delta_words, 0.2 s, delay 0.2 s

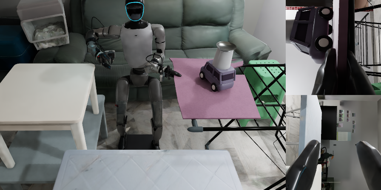R -188 700 1153, 61 0 -79, 0 -100 0, 48. L 229 771 1133, 83 1 -55, 0 100 1, 8. Camera 1651, 1 63 78, 100 -1 0

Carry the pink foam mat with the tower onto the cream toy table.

R right 0 tipaway 0 close 1 L right 6 up 22 near 21 tipnear 2 cw 2 tipright 2 close 8
